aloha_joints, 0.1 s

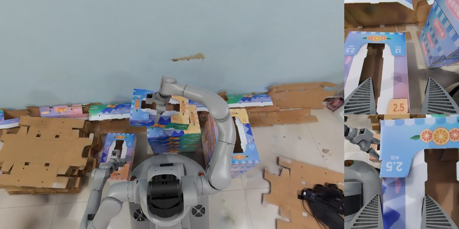R joints 69 -18 -109 -84 68 -58 56, 497 44 643, -3 26 -97, 100 -8 -6, 93. L joints 91 32 -20 -131 -39 61 -2, 355 333 279, 52 -13 -84, -15 -99 6, 118. Camera -142 -30 1746, 50 -2 -86, -7 -100 -1
[1.589, 0.559, -0.356, -2.284, -0.682, 1.064, -0.037, 0.98, 1.213, -0.316, -1.910, -1.469, 1.189, -1.013, 0.977, 0.78]

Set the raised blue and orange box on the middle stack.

[1.540, 0.580, -0.333, -2.239, -0.690, 1.087, -0.050, 1.00, 1.224, -0.332, -1.945, -1.506, 1.158, -1.001, 1.001, 0.73]
